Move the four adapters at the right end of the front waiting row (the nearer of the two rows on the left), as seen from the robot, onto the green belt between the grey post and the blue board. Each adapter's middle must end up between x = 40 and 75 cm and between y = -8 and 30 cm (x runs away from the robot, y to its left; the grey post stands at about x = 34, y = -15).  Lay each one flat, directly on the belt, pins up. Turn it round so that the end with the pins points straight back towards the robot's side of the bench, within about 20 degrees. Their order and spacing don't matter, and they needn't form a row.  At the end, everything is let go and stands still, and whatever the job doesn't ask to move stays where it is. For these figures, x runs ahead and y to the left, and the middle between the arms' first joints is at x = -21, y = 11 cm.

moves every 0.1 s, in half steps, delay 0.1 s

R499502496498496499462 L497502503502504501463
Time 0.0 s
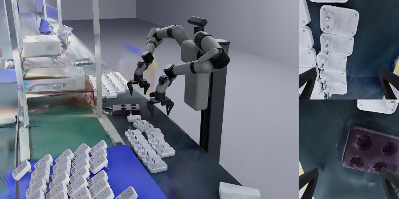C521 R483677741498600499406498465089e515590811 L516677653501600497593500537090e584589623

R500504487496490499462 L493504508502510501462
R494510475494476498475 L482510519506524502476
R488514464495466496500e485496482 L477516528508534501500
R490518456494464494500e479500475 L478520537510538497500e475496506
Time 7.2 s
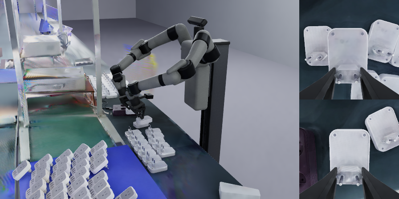C521 R469685709533594500502499400034e494603776 L487686672528594518554501416034e546604635

R468478501502538501490 L455472460499460502490e500470500
R469486497500538500490 L457482465499460502490
R470494495500538500490 L463492474501460503490
R470496493499538502490e502486505 L463496472501458503490
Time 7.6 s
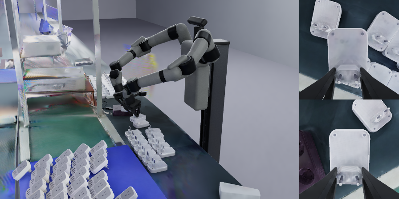C521 R462682708532594492475500403034e495600779 L480682665523594524575499434034e547600634

R472496490499538502490 L460496469501458503490
R471496492500536500490 L458496468499458502490
R469496491500536500490 L457496472501458504490
R467498490499538502490 L459496472501460504490
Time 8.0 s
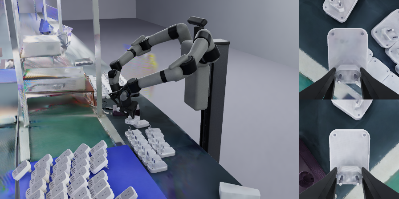C521 R457682706529594484450501413034e495599779 L473683660515594529591499458034e548600634

R467496490499538502490 L458496468501460504490
R471496487500538500490 L458498468499458502490
R468496488500538500490 L460498470501458503490
R467496486499536502490 L460498470501460503490
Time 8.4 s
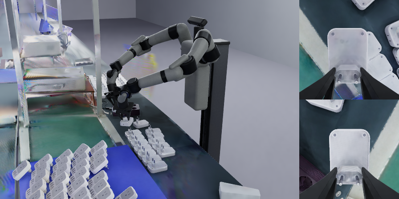C521 R450683706523595477427501431034e495599779 L467683652506595531599498487034e548600634

R468496482499536502490 L456496475501460504490
R470498483499538502490 L456498475501460504490
R469496485497538501490 L461498479501460504490
R469498486498536499490 L464498481501460503490
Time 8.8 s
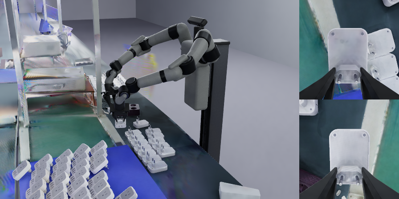C521 R444682703515595472412500453034e494599777 L460682647496595532599499515034e546600635

R468500484498536499490 L468498484501462503490
R469502485498538499490 L467496486501460504490
R471504487498538499490 L469500485501460504490
R469504491498538499490 L470502483501460504490
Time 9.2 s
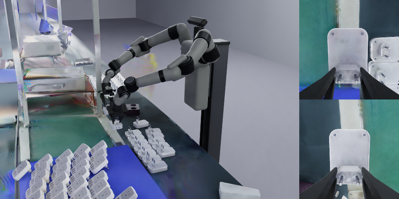C521 R436681700506594468402499479034e493601774 L455683642487595529590499543034e545601635

R467504492498538499490 L469502486502462505490
R469506493496538499490 L469506485503460503490
R469508497496538499490 L473508482501460503490
R470512500498536499490 L472510483501460504490
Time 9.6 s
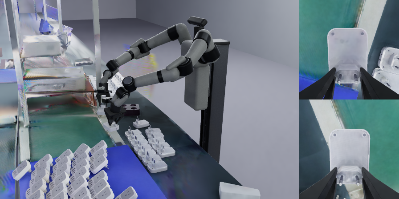C521 R429682700497594465400499506034e493604770 L451684639478594526575499566034e543603637

R470516502498538499490 L472512488501460504490
R472516500496538501490e499536485 L475516487501460504490
R474520501496536501490e499540485 L477520487501462503490
R476526506498536499490 L479522488501460503490
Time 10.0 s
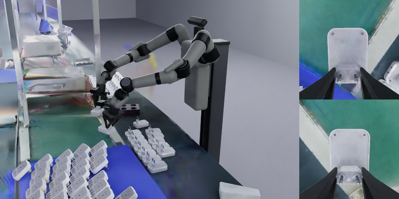C521 R422684701486593466406498533034e492609766 L446686635470593519554500584034e541607639

R480530501499538497490 L482524491501460504490e489540513
R480530501496538499490 L483526494501462504490e491544514
R485534499496536499490 L489532496501462503490
R490540503498536499490 L489532500502460501490
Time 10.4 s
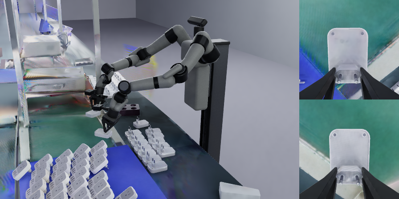C521 R416689703476592469418499558034e493616762 L443691632463593510528501596034e538614642

R496542501498538499490 L491532501501460503490
R499538497498536499490 L494532500499462502490
R504526495499520497490 L499524504500476500490
R506522494499520497490 L500522506501478498490
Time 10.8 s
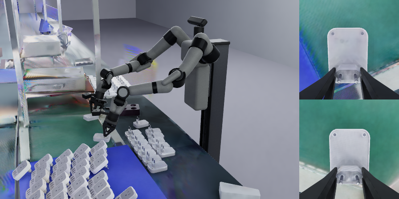C521 R415696703470592475434499575034e494623757 L443696632462592501504500600034e536621645

R503522499501526498490 L498520499500474500490
R501520498500524500490 L496518499497474501490
R505520491498514499490 L498518506500484500490
R504518495498508499490 L502518505501490498490
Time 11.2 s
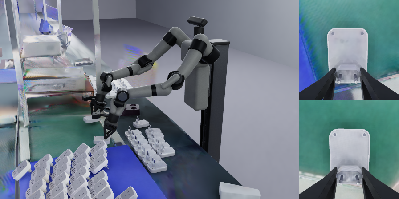C521 R415699703467592479446499584034e495626753 L442699632462592495489500599034e535624648

R501514498500508500490 L500512500500490500490
R498510499500508500490e509518488 L496510499497490501490
R499508496e508518490 L496510501499494502490
R504512495 L497512501
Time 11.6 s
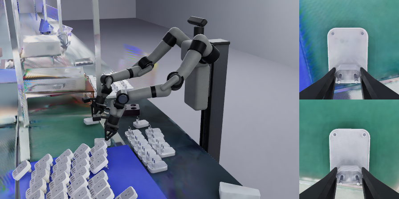C521 R415701704465592482451498587034e496628751 L443701632462592494484500599034e534625650

R505508493 L497506497
R502504494 L498502495
R502502494 L498502495
R502502494 L497502497
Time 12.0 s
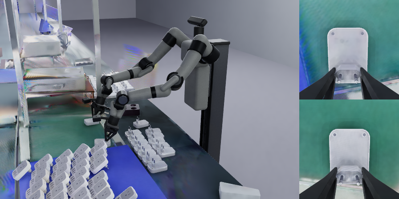C521 R415702704466592482450499587034e496629751 L443702632462592494484500599034e534626650

R500500494 L499502496
R499500496 L497502497
R500502494 L499502497
R499500497 L499502497
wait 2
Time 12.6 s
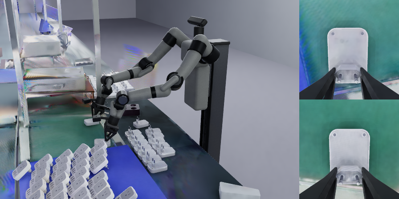C521 R415702703466592481450500586034e496629751 L443702632462592494484500599034e534626650

hold
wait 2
R499500502500500500517 L501502498498500499518
R499500502500500500517 L501502498498500499518
R510486508503500499516 L511486500499500497517
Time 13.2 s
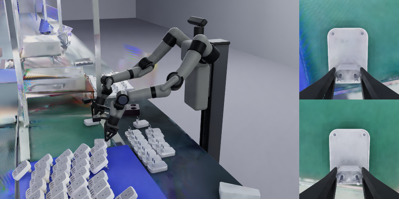C521 R415702703466592480449500586047e496629752 L442702632462592493484501599048e535626649

R519470513504500495500 L522472504502500494500
R534460523508494490500 L540456502501506492500
R544458531509490488500e512532536 L555454496498510489500
R555460524510476491500e513530547 L564460500497522490500e554508452
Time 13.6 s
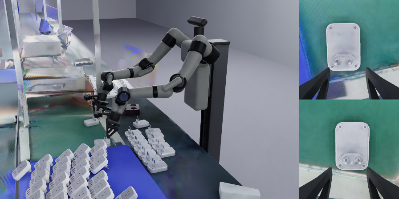C521 R421693705472594481446501584049e497631757 L448694635465593497487499599051e540627644

R562466516507466492500 L566464505497534490500e558490447
R563472508504460495500 L563470508498540493500
R554470505503460499500 L556468503497540497500
R545480504503460499500 L539470497496538501500
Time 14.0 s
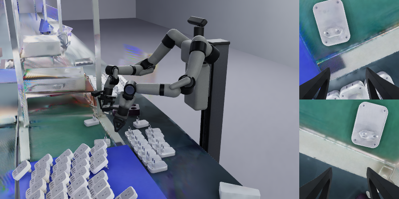C521 R434689705481596478426500567049e497631767 L460689639469595506514499599051e550624635

R537480498501460503500 L525476496496538501500
R532484495501462504500 L523486502497538501500
R534490495499462504500e491434537 L524486504499538502500
R530492494499460504500e493434531 L525488503499538502500
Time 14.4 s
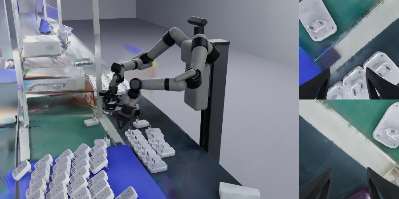C521 R443687702487595473410500543049e496622776 L465687641470595514541499591051e556614629

R524490498499462504500 L525490503497538501500
R519490494497462503500 L526492505497538501500
R525494494497460501500 L525492507499540502500
R525496496497460501500 L526494505499540502500
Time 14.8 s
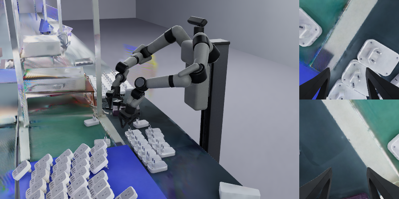C521 R449687701496595468401501515049e495612780 L469687643474594522565500576051e561607626

R524496494497460503500 L526496503499538502500
R524496494497460503500 L525496507499538502500
R528498493497460501500 L527498508500538500500
R526498492498460499500 L527498508500538500500
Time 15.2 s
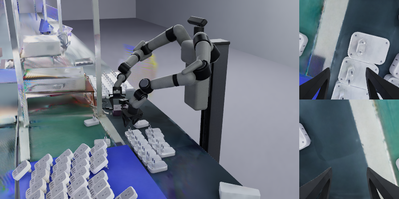C521 R454687699504594466401500486049e496607782 L474687646480594529583501555051e564604625

R526498492498460499500 L527498508500540500500
R525500494500462500500 L528498506498540499500
R524504498500462500500 L528500506498538499500
R523504496500460500500 L526500503498536499500
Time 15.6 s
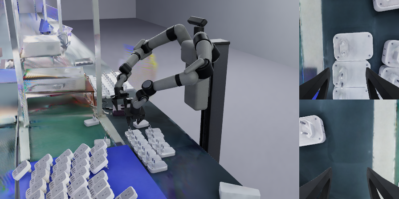C521 R460687696515593467409500458049e496605782 L479687650488593535596501529051e566602624

R525502494500460500500 L529502502498538499500
R526502492502462501500 L528502504496538499500
R528500487499460502500 L528504504496538499500
R528500487499460502500 L528504506496538499500
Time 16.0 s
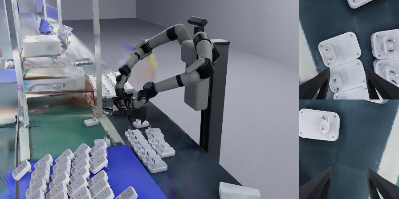C521 R465688695523593472425499434049e496605781 L485688652498593536600502501051e567602624

R527502491502460501500 L526502505496538499500
R528504489502460501500 L527504508497538497500
R528502487500460500500 L525504507498538499500
R530502488500460500500 L523504513498538499500
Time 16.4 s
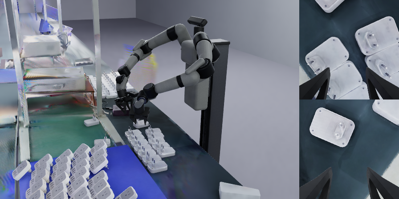C521 R470688693529594480447499415049e495605778 L490689654508594534596501474051e567602624

R529502489502460501500 L523502513498538499500
R528502489502460501500 L521502512498540499500
R526502486500460500500 L520504509498540499500
R522502487499460502500 L518504509498538499500
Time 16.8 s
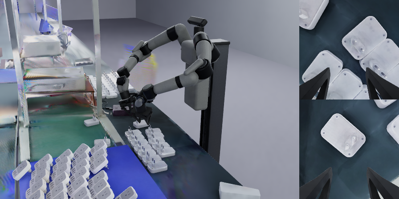C521 R476689692533594491473500404049e494607773 L495689657517594530585501447051e565603625

R519500488499460502500 L514502509497538501500
R517500487500460500500 L512502509497538501500
R517500487498460499500 L510502508497538501500
R519502488498460499500 L510502508497538501500
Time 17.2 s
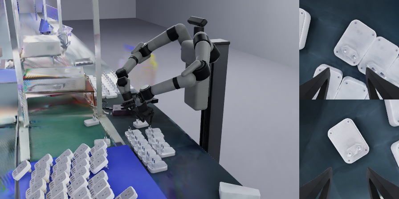C521 R479689691533594501502500400049e493608767 L498690659524594523567501426051e562605626

R519502490500462500500 L508500507497540501500
R510500491500478500500 L503500503498524499500
R510500491498478499500 L499500502498522499500
R508500495498470499500e501490462 L504498499497528501500
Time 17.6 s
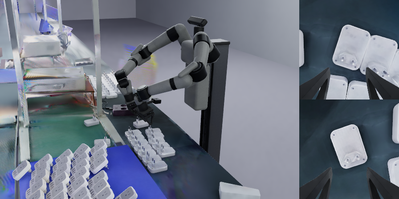C521 R481689690532594508523500403049e493610761 L500690660529594517550501413051e558607628

R509502493500476500500e500484464 L502498501497522501500
R510498489499474502500 L501498503499526502500
R507492486496466501500 L501500498497534501500e470490517
R508498490498472499500 L499498502497528501500e473486516
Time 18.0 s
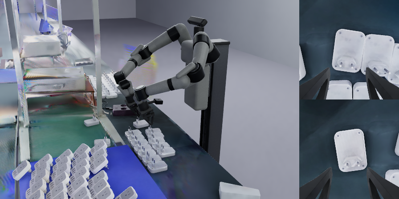C521 R483689689529594514544500410049e494609755 L503691660532594511531500405051e556608629

R508500490500482500500e503484467 L496494505499518502500
R508502495500492500500e503482480 L493492502501508504500
R504496495 L496496501
R498492493 L494496500
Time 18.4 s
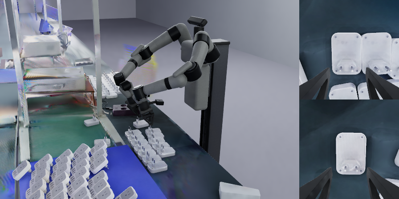C521 R484690689528594518551501414049e494608750 L503691661532594508522500403051e553607631

R503496492 L494496500
R503498492 L494496498
R502498494 L496496499
hold
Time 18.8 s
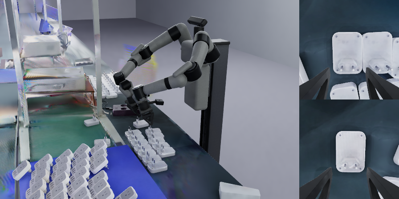C521 R484690689528594518551501414049e494607750 L503691662532595508522501403051e553607631

L497498497
hold
hold
hold
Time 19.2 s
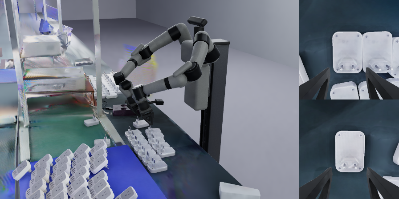C521 R484690689528594517551501414049e494608750 L502691661531595508522501403051e553607631

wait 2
R500518500 L499516502498498499500
R502536501497504501500 L499534504
R506546502 L502546505
R507552505 L507550509
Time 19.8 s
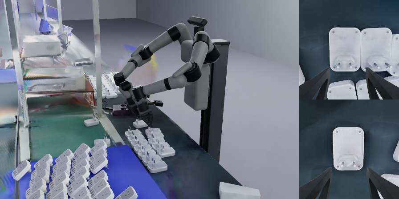C521 R484694688527595515550500413049e494610750 L501695660530595506523499403051e553609631

R504540501 L505540508
R504530499 L502530507
R504518499 L504520508
R504512501 L504512506
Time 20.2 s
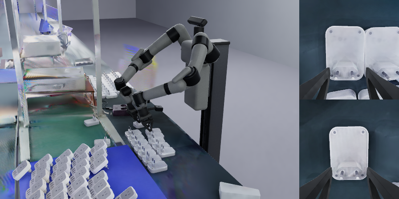C521 R484700688527595515549500413049e495614749 L502701660531595506524499403051e552614632

R503506503501500498460 L504506506501502498460
R503504503501500498460 L502504505501500498460
R503504503500498500463 L504504506501500498463
R501504503500498500466 L505504504501502498467
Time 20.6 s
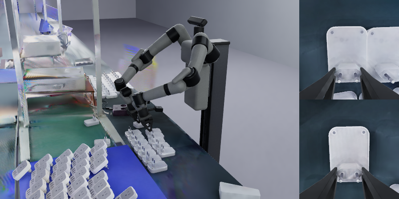C521 R484701688527595515549500413034e495614748 L502701661531595507524499403034e552614632

R501504503501500498466 L503504503501502498467
R503502503501500498466 L503504503501500498467
R504486501 L502488505
R501472503 L502470505
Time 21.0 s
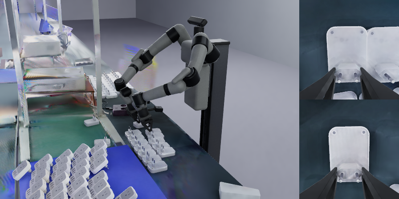C521 R484701688529595515549499413034e495613749 L502701662532595508524500403034e552613632

R499458502 L503456499
R490448503 L496448492
R490466503 L497466490
R492488505e499480497 L502488494e497480501
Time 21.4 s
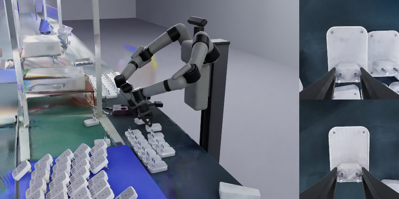C521 R485693687529595514549498413034e494610750 L501693662531595508524501403034e552609631

R495498507e499488496 L504500495e497490501
R497498503
R495494496 L495496496
R497494497 L499498497
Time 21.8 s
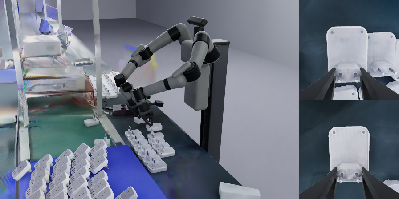C521 R484693689528595516549500413034e494608750 L502694662532594508524500403034e552608631

R498496499
hold
hold
hold
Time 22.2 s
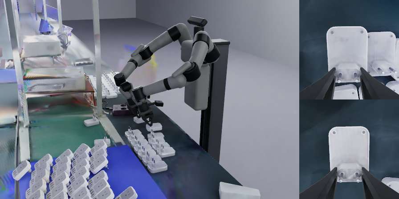C521 R484693689528595515549499413034e494607751 L502693662532594507524500403034e552607631

hold
R498484499500504500490 L496488501500496500490
R498468499500508500490 L492478499500492500490
R487448502501520503490 L477464494500480500490
R476442508502532505490 L467460486500472500490
R467444514502538507490 L456460480500466500490
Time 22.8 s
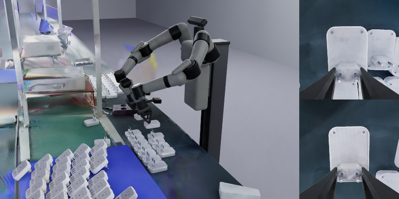C521 R483684687530595511537499407034e494601755 L498687662530594513536501407034e552604631

R467450516499538508490 L452466474498462499490
R469470514498538512490 L452476474498462499490e488476509
R470488512497538514490 L459486479500464500490e491480507
R470498512499538515490 L461492484502464501490
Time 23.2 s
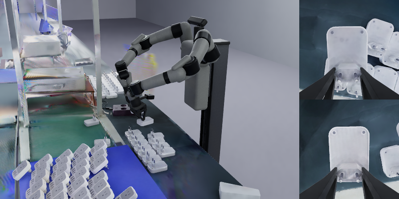C521 R477677689524597503511500401034e494593763 L489682655527595518560499420034e551600632

R470498512500538517490 L462496486502462501490
R470494512500536517490 L462498482502462501490
R470494512500536517490 L461498479501462503490
R467496514502538518490 L461500479501462503490
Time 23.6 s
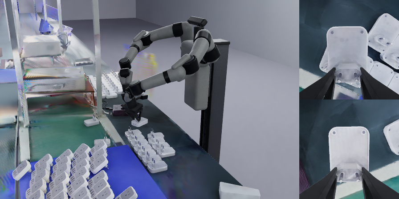C521 R472677691513599498485500401034e495588768 L482682651521595524579498438034e550599632

R469498514503538516490 L462502482502462501490
R471498511504536512490 L461500479504462501490
R468498512505538510490 L462500482503462503490
R469500510504538508490 L464502483502462501490
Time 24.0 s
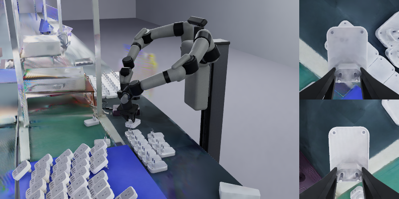C521 R465677694503600499458501409034e496585769 L474682646513595529592499462034e549599633

R471500509502538505490 L464504481502462501490
R470500506501538503490 L459502483504462501490
R469502504499540502490 L457502489504462501490
R465500502497540501490 L456504497502462501490
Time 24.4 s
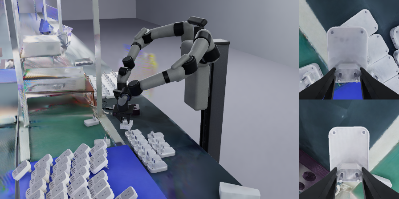C521 R459676696500600500435500424034e496586768 L467682641504595531599499488034e548600633

R466504505498540499490 L454504503501462503490
R465506502500540500490 L459502506503464503490
R464504500500540500490 L464500506504464501490
R465504496498540499490 L466502505502462501490
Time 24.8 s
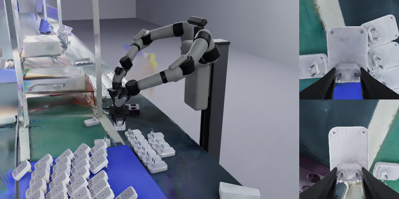C521 R452676697500600500416500446034e495588765 L460683640496595531599499515034e545600635

R463504495498540499490 L464500510501462503490
R463506495498540499490 L466500511503464503490
R465504491496540499490 L467500516503466503490
R465506490494538500490 L469504516503464503490
